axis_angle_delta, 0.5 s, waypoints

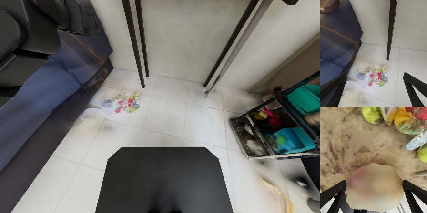R 697 -378 35, 14 -5 -99, -28 -96 0, 97. L 612 281 -82, 84 11 -53, 4 -99 -14, 99. Base. Camera 221 23 55, 51 -1 -86, -1 -100 1

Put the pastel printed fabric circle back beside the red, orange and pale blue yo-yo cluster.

right position: 0.5 0.0 -1.1; rotation: -0.84 -0.18 -0.51 0.5; gripper: 9.6
left position: 0.0 0.0 0.0; rotation: -0.04 -0.97 -0.24 0.1
base: 0.0 0.0 0.0
